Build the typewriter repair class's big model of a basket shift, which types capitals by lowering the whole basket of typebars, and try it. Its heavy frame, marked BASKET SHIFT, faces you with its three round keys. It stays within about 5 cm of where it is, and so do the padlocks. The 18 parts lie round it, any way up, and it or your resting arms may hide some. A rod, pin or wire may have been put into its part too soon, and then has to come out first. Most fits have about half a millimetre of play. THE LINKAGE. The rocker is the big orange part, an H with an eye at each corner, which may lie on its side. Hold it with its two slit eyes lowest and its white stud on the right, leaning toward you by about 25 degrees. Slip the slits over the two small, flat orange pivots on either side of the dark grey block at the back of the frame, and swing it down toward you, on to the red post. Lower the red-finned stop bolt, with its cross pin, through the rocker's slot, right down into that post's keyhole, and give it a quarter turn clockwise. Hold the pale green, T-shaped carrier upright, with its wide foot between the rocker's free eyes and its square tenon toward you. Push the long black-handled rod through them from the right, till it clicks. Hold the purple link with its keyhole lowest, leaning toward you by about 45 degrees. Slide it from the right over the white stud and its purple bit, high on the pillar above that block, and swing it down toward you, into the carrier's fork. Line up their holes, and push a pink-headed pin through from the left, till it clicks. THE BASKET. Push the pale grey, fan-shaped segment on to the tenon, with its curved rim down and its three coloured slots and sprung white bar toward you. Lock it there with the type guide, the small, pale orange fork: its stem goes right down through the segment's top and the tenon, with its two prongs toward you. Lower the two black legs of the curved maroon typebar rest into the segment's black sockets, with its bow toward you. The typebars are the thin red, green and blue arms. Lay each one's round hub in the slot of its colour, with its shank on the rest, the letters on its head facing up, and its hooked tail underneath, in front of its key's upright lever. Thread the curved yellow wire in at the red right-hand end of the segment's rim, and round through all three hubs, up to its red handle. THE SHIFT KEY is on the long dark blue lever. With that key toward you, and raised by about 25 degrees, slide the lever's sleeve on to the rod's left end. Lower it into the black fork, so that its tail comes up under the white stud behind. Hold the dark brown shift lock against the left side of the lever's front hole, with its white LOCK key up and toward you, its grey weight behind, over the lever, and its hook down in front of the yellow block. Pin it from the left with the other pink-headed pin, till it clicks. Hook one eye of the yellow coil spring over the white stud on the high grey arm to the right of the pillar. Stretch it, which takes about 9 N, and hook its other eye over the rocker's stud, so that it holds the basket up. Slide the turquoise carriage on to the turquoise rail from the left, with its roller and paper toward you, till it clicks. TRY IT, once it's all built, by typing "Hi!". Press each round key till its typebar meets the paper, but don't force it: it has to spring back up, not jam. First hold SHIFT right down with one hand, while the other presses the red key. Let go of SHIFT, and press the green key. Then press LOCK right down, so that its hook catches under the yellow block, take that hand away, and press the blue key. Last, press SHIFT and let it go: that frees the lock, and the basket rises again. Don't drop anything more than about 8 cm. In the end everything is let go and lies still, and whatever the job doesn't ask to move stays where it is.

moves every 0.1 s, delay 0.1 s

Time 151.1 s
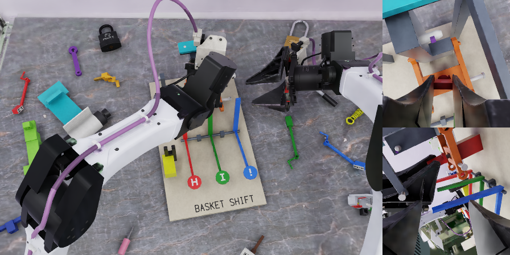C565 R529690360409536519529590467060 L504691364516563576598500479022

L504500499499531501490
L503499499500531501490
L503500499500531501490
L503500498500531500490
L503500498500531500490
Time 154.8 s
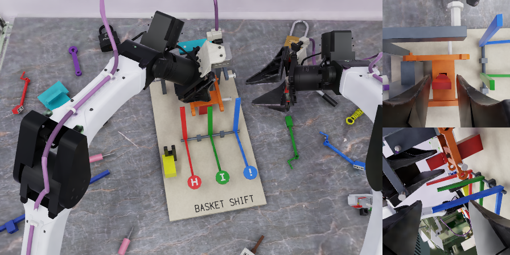C565 R529690360409536519529590467060 L507693360576564510515498401032

L500494503
L500491504503499499500
L501490504503499499500
L501490504503499499500
L501490504503499499500
L501491504503499499500
L501491504503499499500
L501491504503499499500
L501491504503499499500
L500491504503499499500
L501491504503499499500
L498484503503499499500
L495477503503499499500
L492471502503499499500
L490465501503499498500
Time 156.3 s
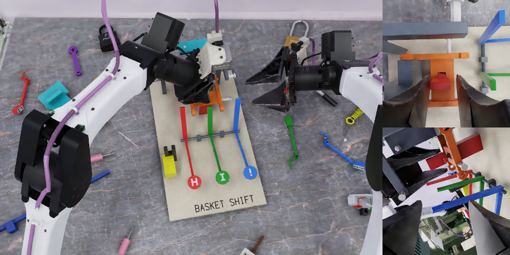C565 R529690360409536519529590467060 L506693360575565510515498401032

L486455500503499498500
L483450497
L484456491
L486463489
L485478483494500501516
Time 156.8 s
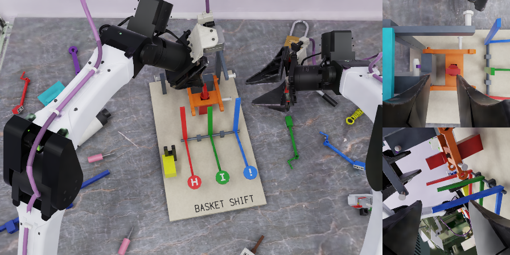C565 R529690360409536519529590467060 L501678364576562518519505402032

L486491480491499502516
L478499479489494503523
L469500482489489504513
L457502480486484506509
L452503480485480506500
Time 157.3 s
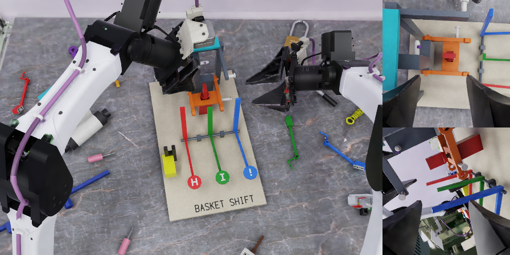C565 R529690360409536519529590467060 L493675361572566521527501404059

L466505479486485504500
L467511475483485505500
L466512475482484505500
L472515475483487504500
L465515473482484505500
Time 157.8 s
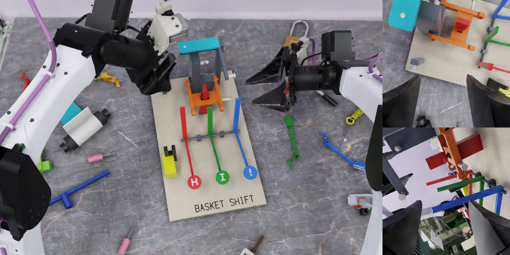C565 R529690360409536519529590467060 L479675360562573529548494412059

L463513472482483505500
L471512473483486504500
L467512473483484504500
L464515472482483504500
L471516471483486504500
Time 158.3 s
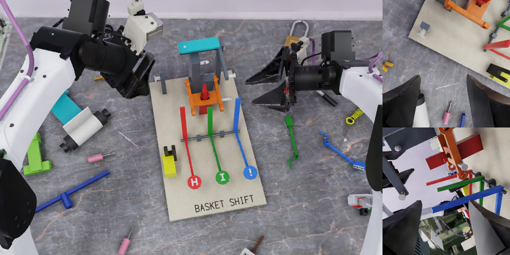C565 R529690360409536519529590467060 L466677357552579534564490424059

L467516471482484504500
L465516470482483504500
L472515471483486503500
L467516470482484504500
L465516470482483504500
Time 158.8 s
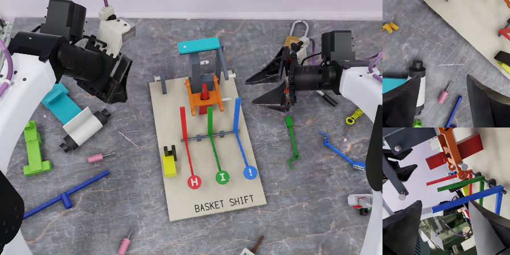C565 R529690360409536519529590467060 L453679355541584535579487440059

L473516470483486503500
L468517469482484503500
L467517468481483503500
L474516469483486502500
L470517468482484503500
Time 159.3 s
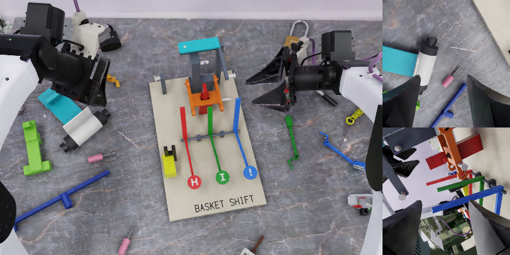C565 R529690360409536519529590467060 L439683352529590533590486459059

L468519467481483503500
L475516469483486503500
L470519468482484503500
L469521467481483503500
L476520468482485502500
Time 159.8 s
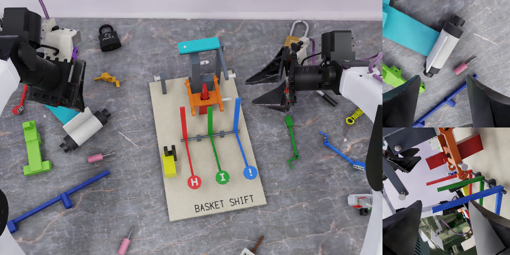C565 R529690360409536519529590467060 L426686349517594530597489478059

L472522467480483502500
L471526466479482502500
L477526468480485501500
L474529468479484501500
L477529469479485501500
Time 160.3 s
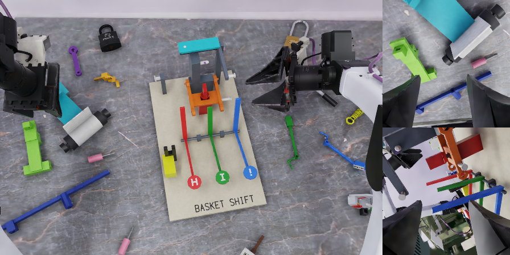C565 R529690360409536519529590467060 L412688345506597524600493500059

L479528469480485501500
L487523472483489500500
L491519474484491499500
L494518475485492498500
L494520475484492498500
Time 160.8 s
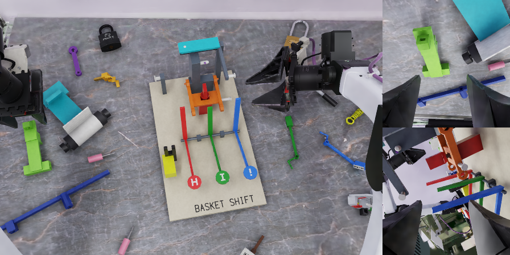C565 R529690360409536519529590467060 L404692342499599517599498514059

L495519476485493498500
L497517478486494497500
L499515479487495497500
L499514479487495497500
L499514480487494497500
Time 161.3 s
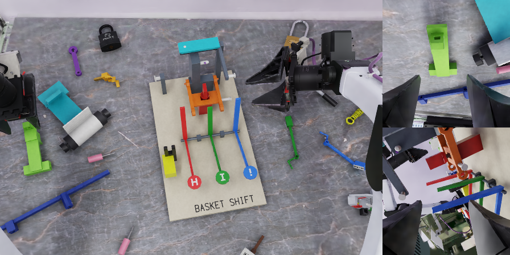C565 R529690360409536519529590467060 L399695341497599513598500521059

L500513480487495497500
L503512482488496497500
L506510483489498496500
L508509483490498496500
L508509483490499496500
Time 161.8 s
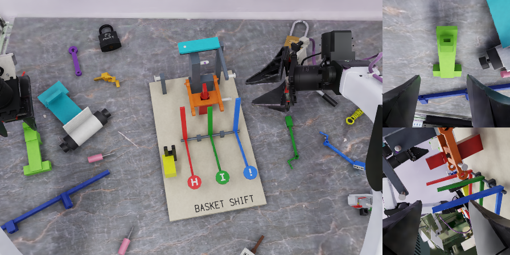C565 R529690360409536519529590467060 L397697340495599511597502525059

L508509483490499496500
L508509483490499496500
L508508484491499496500
L507506487492499497500
L505502491495500498500
L504500495
L502499499
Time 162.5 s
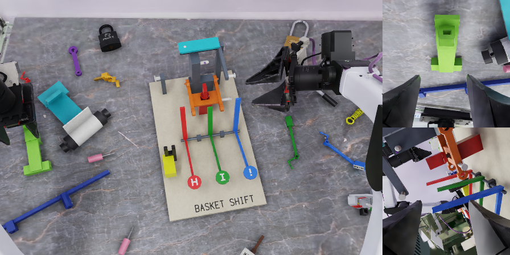C565 R529690360409536519529590467060 L398699336498600502597502526059

L501499501
L501499502
L501499502
L501499503
L500499502
L500499502
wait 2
L500503501
L501506501501500499500
L501508501
L501511499
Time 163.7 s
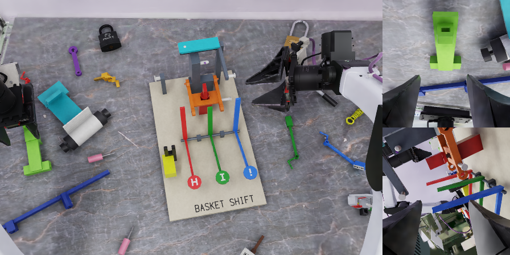C565 R529690360409536519529590467060 L399699336499600502597500526059

L502513498
L502515496
L502516495
L502517495498501499500
L502517495
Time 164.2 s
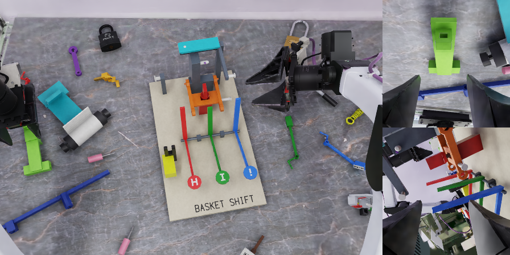C565 R529690360409536519529590467060 L399701336499600503597500526059

L502517496
L502518495497501499500
L502518495497501499500
L503518495497501499500
L504518494497501499500
